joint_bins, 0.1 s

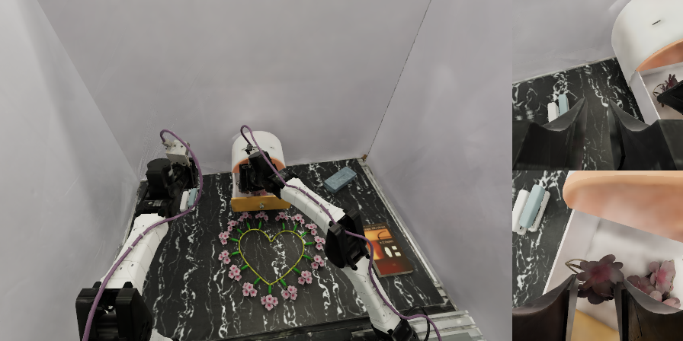R joints 34 140 136 -31 2 22, 536 67 169, 69 43 -58, 32 -90 -28, 39. L joints -4 90 78 -1 11 2, 495 237 310, 94 -26 -22, -26 -97 1, 21. Camera -93 58 892, 69 -4 -72, -8 -100 -3

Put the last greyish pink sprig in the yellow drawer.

128 128 128 128 128 128 160 128 128 128 128 128 128 58
